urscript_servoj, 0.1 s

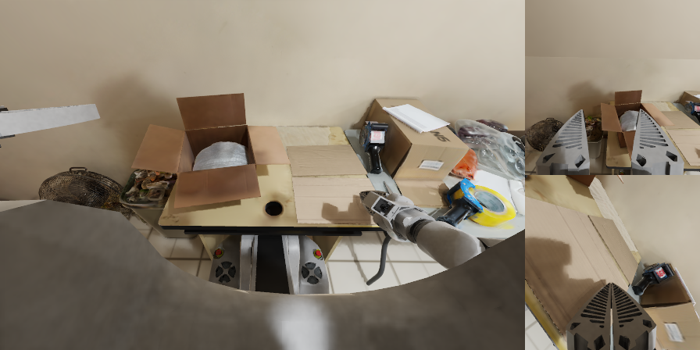R joints -148 -66 17 -144 7 -40 -16, 173 -318 36, 84 2 -55, 48 -49 72, 0. L joints 139 8 -139 -167 -141 65 3, 15 338 416, 94 1 -35, 2 -100 2, 119. Base. Head 0 45. Camera -240 24 550, 70 1 -71, 1 -100 0
servoj([-2.5791, -1.1481, 0.2923, -2.5145, 0.1304, -0.6926, -0.2736]) # right
rq_move(255) # right
servoj([2.4227, 0.1434, -2.4265, -2.9198, -2.4588, 1.1401, 0.0527]) # left
rq_move(2) # left
set_base([0.000, 0.000, 0.0000])
set_head([0.0000, 0.7892])

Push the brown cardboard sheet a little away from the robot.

servoj([-2.5704, -1.1508, 0.2744, -2.5065, 0.1293, -0.6925, -0.2811]) # right
set_base([0.000, 0.000, 0.0006])
set_head([0.0000, 0.7866])
